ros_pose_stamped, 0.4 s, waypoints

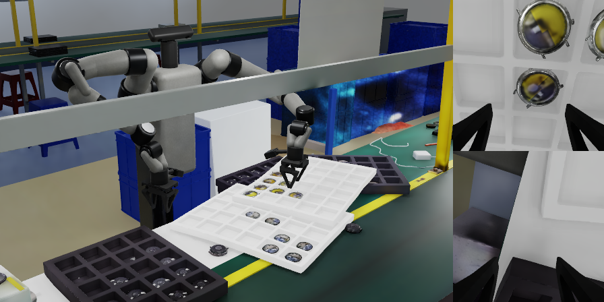R 271 -237 88, -2 0 -100, 95 30 -1, 54. L 450 210 102, -1 0 -100, -32 95 0, 67. Base. Camera 1522 -1111 833, -69 64 -34, 68 73 0
right_pose: {position: {x: 0.2711, y: -0.2369, z: 0.0877}, orientation: {x: -0.591, y: -0.807, z: 0.003, w: 0.008}}
right_gripper: {position: 0.0536}
left_pose: {position: {x: 0.4499, y: 0.2100, z: 0.1020}, orientation: {x: 0.164, y: -0.986, z: 0.000, w: 0.006}}
left_gripper: {position: 0.0672}
base: {forward: 0.0000, left: 0.0000, turn_left: 0.000}

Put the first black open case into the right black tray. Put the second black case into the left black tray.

right_pose: {position: {x: 0.2607, y: -0.2261, z: 0.0902}, orientation: {x: -0.613, y: -0.790, z: 0.002, w: 0.003}}
right_gripper: {position: 0.0531}
left_pose: {position: {x: 0.4553, y: 0.2027, z: 0.1020}, orientation: {x: 0.147, y: -0.989, z: 0.000, w: 0.002}}
left_gripper: {position: 0.0677}
